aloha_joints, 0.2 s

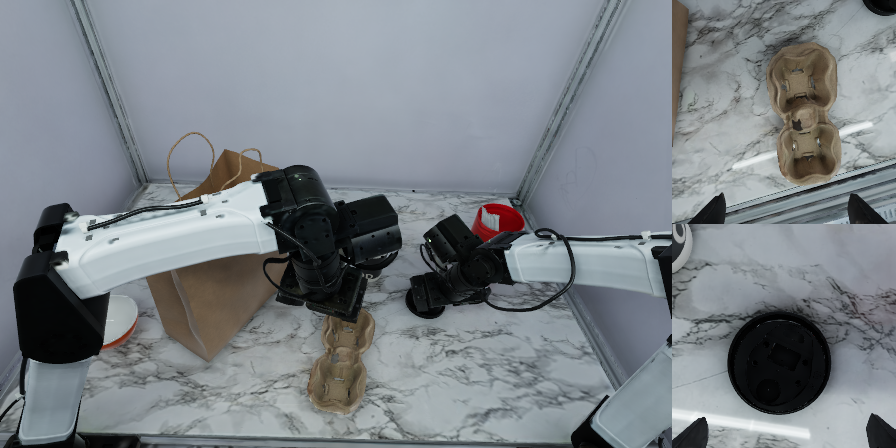R joints 36 93 54 -29 12 23, 305 -221 63, 42 5 -90, 19 -98 3, 93. L joints -71 117 121 -85 -12 -53, 167 13 207, 26 -9 -96, -29 -96 1, 71. Camera -180 11 682, 75 -2 -66, 1 -100 4
[-1.242, 2.037, 2.118, -1.481, -0.207, -0.932, 0.75, 0.632, 1.625, 0.939, -0.502, 0.206, 0.394, 0.99]

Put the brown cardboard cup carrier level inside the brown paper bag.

[-1.224, 2.123, 2.138, -1.470, -0.145, -0.967, 0.75, 0.624, 1.590, 0.915, -0.473, 0.176, 0.365, 1.00]
